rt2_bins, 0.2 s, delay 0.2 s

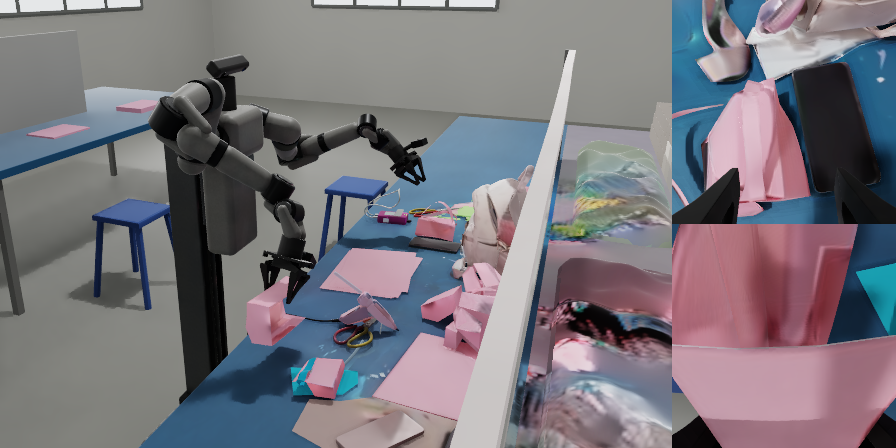R 330 -422 154, -12 -41 -90, 99 -13 -8, 53. L 446 445 198, 71 -15 -68, -21 -98 -1, 44. Camera 917 -1654 821, -32 88 -34, 94 34 0

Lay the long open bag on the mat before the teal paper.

0 128 127 113 128 128 128 134 128 128 128 128 128 128 127
